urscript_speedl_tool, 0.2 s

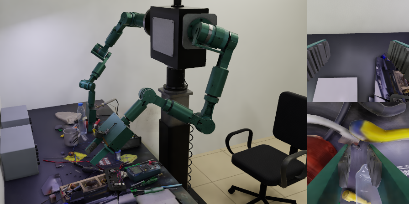R -430 880 1887, -12 99 -3, 33 1 -95, 22. L -221 557 969, -70 65 -31, -40 1 92, 80. Base. Camera 900, 0 34 94, 100 0 0

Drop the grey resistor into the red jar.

speedl(in_tool([-0.001, 0.017, 0.001, 0.00, 0.00, 0.00]), a=5) # right
rq_move(183) # right
speedl(in_tool([0.000, 0.000, 0.000, 0.00, 0.00, 0.00]), a=5) # left
rq_move(0) # left
set_base([0.000, 0.000, 0.00])
